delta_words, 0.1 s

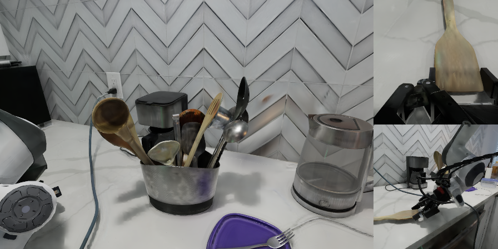R -451 414 462, -60 52 61, 71 1 70, 60. Camera 436, -1 38 93, 100 2 0

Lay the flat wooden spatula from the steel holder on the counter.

R right 3 down 7 away 14 tipaway 0 close 39
